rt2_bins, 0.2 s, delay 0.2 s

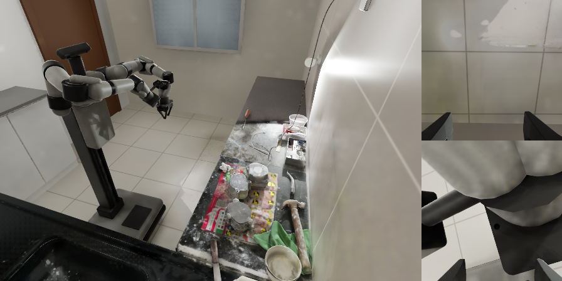R 334 172 248, -3 67 -74, 92 -28 -28, 40. L 365 225 143, -1 0 -100, -1 100 0, 42. Base. Camera 992 -885 803, -24 79 -56, 96 29 0

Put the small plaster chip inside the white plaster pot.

0 128 128 128 128 128 128 142 128 128 128 128 128 128 135 136 126 129
